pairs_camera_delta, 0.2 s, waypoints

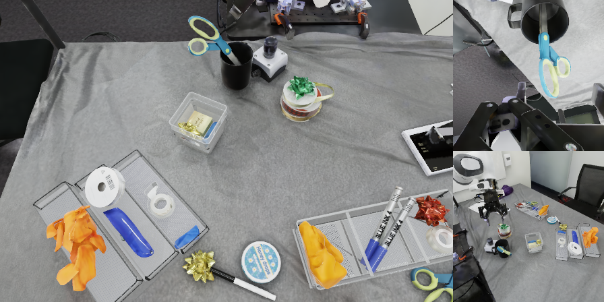R 35 -299 586, -43 19 88, -49 77 -41, 74. Camera 634, -2 -46 -89

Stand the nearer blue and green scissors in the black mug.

position x=+8 y=-1 z=+1 rotation rx=+1.7 ry=+1.7 rz=-0.8 grip=+14
